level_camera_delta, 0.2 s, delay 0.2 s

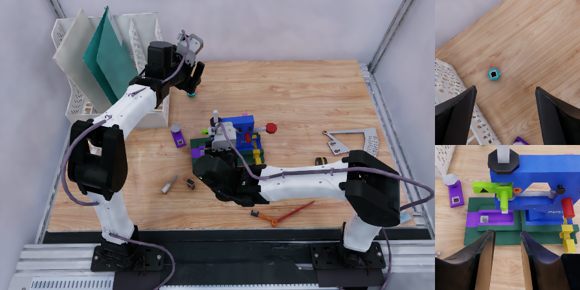R 0 761 462, -10 29 95, 99 -3 11, 27. L -91 712 709, 46 43 78, 81 17 -56, 62. Camera 920, -1 85 53, 100 1 0

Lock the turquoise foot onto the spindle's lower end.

R500500500500500500501 L488548534519465482499
